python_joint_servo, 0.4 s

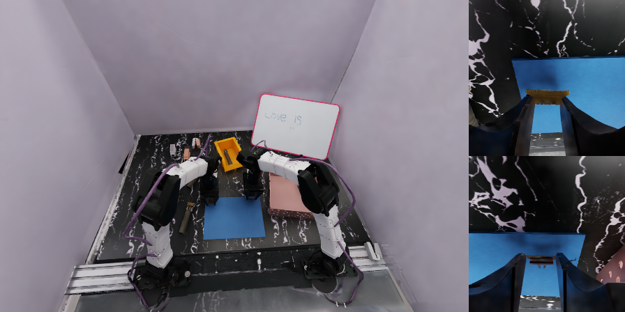R joints 38 124 96 -60 -2 38, 299 -42 29, 0 4 -100, 0 -100 -4, 33. L joints -26 111 77 -56 2 -26, 278 146 30, -1 -4 -100, 1 -100 4, 25. Camera -124 68 826, 64 -4 -76, -5 -100 1
right.servo_j([0.660, 2.163, 1.675, -1.054, -0.041, 0.667])
right.gripper.move(0.033)
left.servo_j([-0.453, 1.934, 1.336, -0.974, 0.036, -0.447])
left.gripper.move(0.025)

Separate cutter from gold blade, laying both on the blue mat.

right.servo_j([0.675, 2.199, 1.680, -1.073, -0.012, 0.674])
right.gripper.move(0.000)
left.servo_j([-0.469, 1.968, 1.337, -0.975, 0.003, -0.455])
left.gripper.move(0.000)
